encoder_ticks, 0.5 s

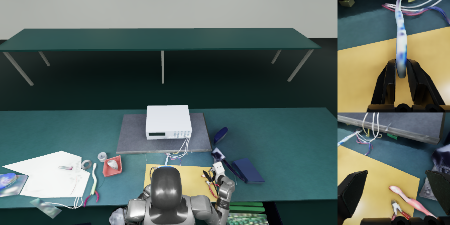R joints 3 -26 -41 -29 5 52 64, 233 -271 154, 75 33 -56, 37 -93 -6, 82. L joints -13 19 -35 -13 -30 38 33, 271 23 30, 74 -25 -62, -32 -95 0, 14. Camera -127 14 1111, 66 -4 -75, -4 -100 1
2080,1757,1583,1722,2102,2643,2782,82,1899,2261,1646,1899,1709,2484,2419,14

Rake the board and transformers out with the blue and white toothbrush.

2080,1757,1583,1722,2102,2643,2782,82,1815,2188,1626,1990,1725,2483,2420,0
